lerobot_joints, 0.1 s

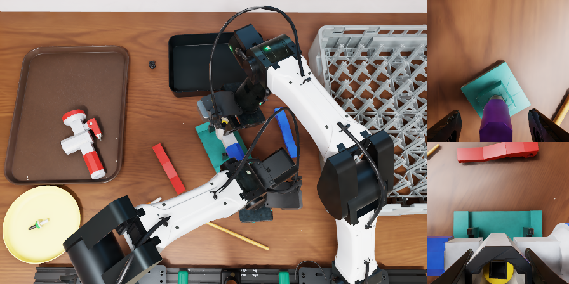R joints 29 124 112 -77 -29 -86, 338 19 148, -21 44 -87, 91 42 -1, 36. L joints -58 101 65 -42 9 29, 173 -64 71, 0 -26 -97, -100 -3 0, 49. Camera 29 38 898, 34 1 -94, 1 -100 0
{"right_j1.pos": 28.8, "right_j2.pos": 123.6, "right_j3.pos": 111.9, "right_j4.pos": -76.7, "right_j5.pos": -29.0, "right_j6.pos": -85.7, "right_grip.pos": 40, "left_j1.pos": -58.0, "left_j2.pos": 100.9, "left_j3.pos": 64.9, "left_j4.pos": -41.6, "left_j5.pos": 8.7, "left_j6.pos": 29.5, "left_grip.pos": 54}

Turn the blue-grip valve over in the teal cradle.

{"right_j1.pos": 28.6, "right_j2.pos": 123.2, "right_j3.pos": 111.8, "right_j4.pos": -76.5, "right_j5.pos": -29.2, "right_j6.pos": -86.0, "right_grip.pos": 0, "left_j1.pos": -58.0, "left_j2.pos": 100.9, "left_j3.pos": 64.9, "left_j4.pos": -41.6, "left_j5.pos": 8.7, "left_j6.pos": 29.5, "left_grip.pos": 55}
